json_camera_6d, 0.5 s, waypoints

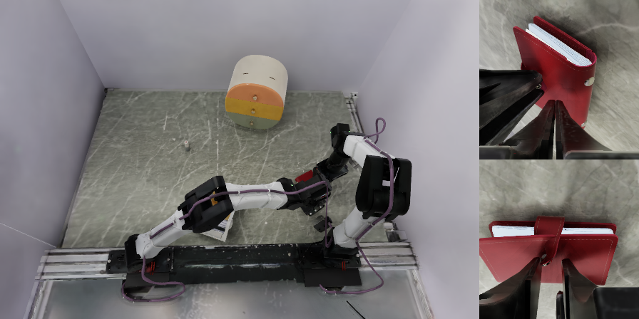R 289 85 1016, -5 52 86, 46 77 -44, 19. L 254 112 985, 54 14 83, -70 62 36, 0. Camera 938, 4 -51 -86
{"right": {"position": [0.289, 0.085, 1.016], "rotation": [0.884, -0.373, 0.280, 0.464, 0.772, -0.435], "gripper": 0.019}, "left": {"position": [0.254, 0.112, 0.985], "rotation": [0.462, 0.774, -0.433, -0.701, 0.618, 0.355], "gripper": 0.000}}

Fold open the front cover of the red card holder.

{"right": {"position": [0.289, 0.085, 1.016], "rotation": [0.890, -0.365, 0.274, 0.453, 0.779, -0.432], "gripper": 0.000}, "left": {"position": [0.257, 0.120, 1.001], "rotation": [0.465, 0.772, -0.434, -0.687, 0.623, 0.373], "gripper": 0.000}}
